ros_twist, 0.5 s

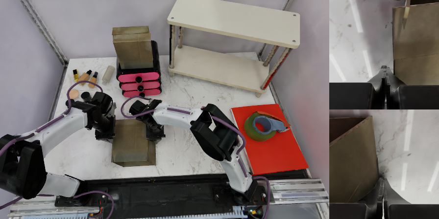R 235 21 15, 16 0 -99, 1 -100 1, 0. L 217 205 60, 12 -14 -98, 1 -99 14, 0. Camera -101 -35 858, 51 2 -86, 0 -100 -2

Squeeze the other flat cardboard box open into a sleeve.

right_twist: {linear: {x: -0.004, y: -0.020, z: -0.002}, angular: {x: -0.07, y: 0.02, z: 0.00}}
right_gripper: {position: 0.000}
left_twist: {linear: {x: -0.003, y: 0.005, z: 0.003}, angular: {x: 0.10, y: 0.01, z: 0.01}}
left_gripper: {position: 0.000}
